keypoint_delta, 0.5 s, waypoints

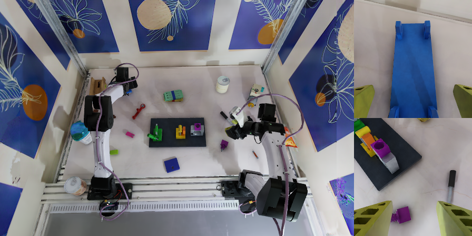R 233 802 425, -54 70 48, 67 0 75, 49. L -337 906 776, -24 68 69, 94 0 33, 92. Camera 949, -2 86 51, 100 2 0

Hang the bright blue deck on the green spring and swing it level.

R500500500497501496503501503 L492515517506501501497502499
